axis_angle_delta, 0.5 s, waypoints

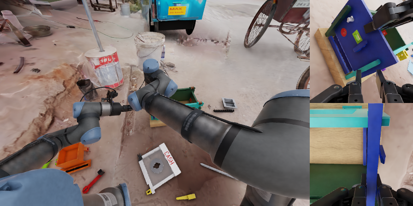R 631 70 199, 26 4 -96, -18 98 -1, 14. L 517 161 217, 48 -71 -52, -33 -69 64, 24. Camera 94 4 750, 66 6 -75, 6 -100 -3

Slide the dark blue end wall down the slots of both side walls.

right position: 0.0 0.0 -2.0; rotation: 0.37 0.93 0.03 0.2; gripper: 0.0
left position: 0.0 0.0 0.0
